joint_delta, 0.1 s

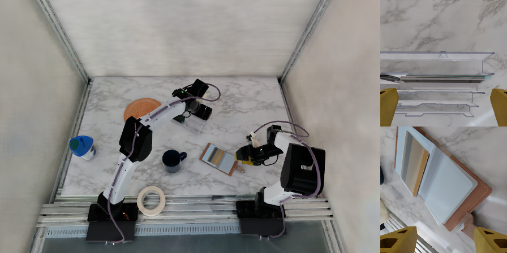R joints -12 88 41 -52 -41 -16, 209 -240 55, 3 66 -75, -1 -75 -66, 50. L joints -39 134 121 -48 -4 -7, 446 -58 112, 41 -27 -87, -53 -85 1, 82. Camera -160 16 970, 51 -3 -86, -2 -100 2

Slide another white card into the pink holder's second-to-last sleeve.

R500500500500500500499 L500504488517495503499
